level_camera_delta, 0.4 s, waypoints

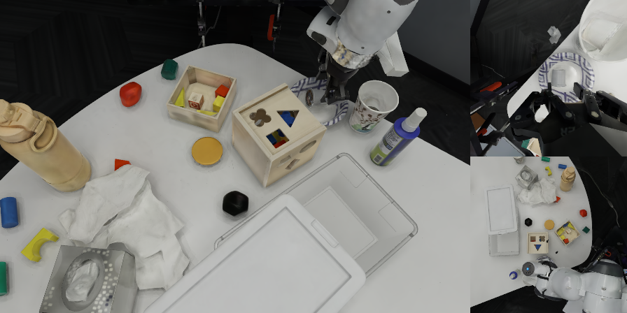R 212 621 494, -4 97 22, 13 23 -96, 54. Camera 704, 0 89 45, 100 0 0

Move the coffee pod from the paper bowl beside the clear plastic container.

R503560510499502499499
